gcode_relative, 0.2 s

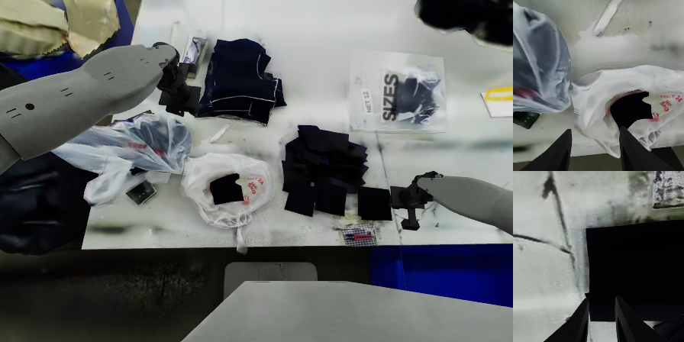R 373 -416 66, 0 1 -100, 11 99 1, 21. L 591 272 307, 4 -2 -100, -13 -99 1, 39. Base. Head 0 69. Camera 159 62 955, 36 1 -93, 0 -100 -1

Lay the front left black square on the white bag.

T1 G91 G1 X4.5 Y-2.9 Z27.2 A-0.8 B-0.2 C-0.4 S22.1
T2 G91 G1 X-19.5 Y-4.8 Z-22.4 A0.1 B1.2 C-4.7 S27.0
